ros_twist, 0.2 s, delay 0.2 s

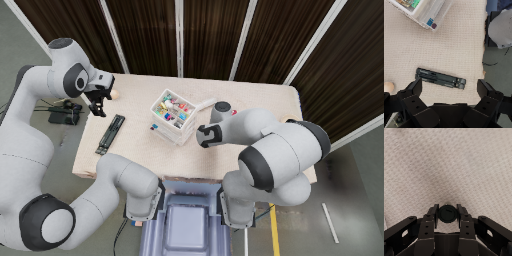R 281 -114 85, -5 -1 -100, -53 -84 4, 27. L 281 392 377, -3 -6 -100, -100 0 3, 85. Camera -175 -2 1119, 46 2 -89, 6 -100 1

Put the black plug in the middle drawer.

right_twist: {linear: {x: -0.096, y: 0.164, z: 0.124}, angular: {x: -0.08, y: 0.10, z: 0.05}}
right_gripper: {position: 0.000}
left_twist: {linear: {x: 0.000, y: 0.000, z: 0.000}, angular: {x: 0.00, y: 0.00, z: 0.00}}
left_gripper: {position: 0.085}
